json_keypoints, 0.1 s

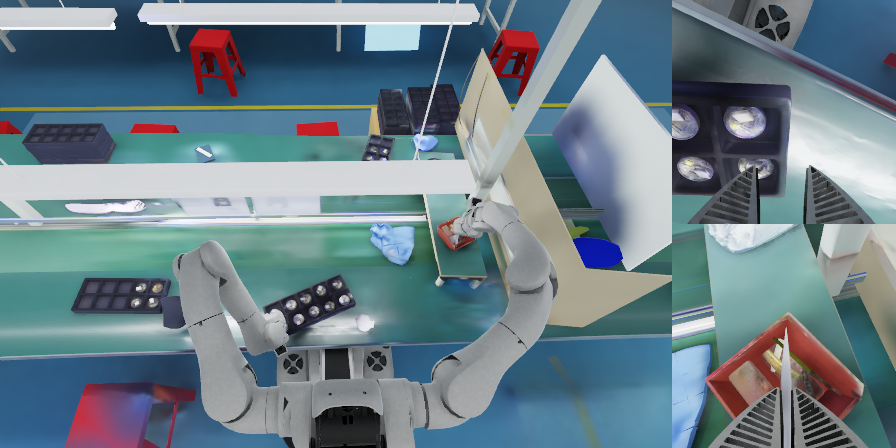R 665 -488 203, 43 -11 -90, -25 -97 0, 8. L 359 254 73, 41 19 -89, -43 90 -1, 41. Camera -106 37 1385, 57 -3 -82, -2 -100 2
{"right": {"points": [614.4, -474.7, 310.8, 669.0, -474.2, 203.0, 662.0, -501.0, 202.9]}, "left": {"points": [310.2, 231.3, 179.8, 346.3, 281.6, 72.6, 372.6, 227.1, 73.0]}}

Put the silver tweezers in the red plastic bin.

{"right": {"points": [615.4, -475.4, 298.1, 669.8, -478.7, 190.7, 664.6, -498.0, 190.6]}, "left": {"points": [310.4, 231.1, 179.8, 346.4, 281.5, 72.7, 372.6, 227.1, 72.9]}}
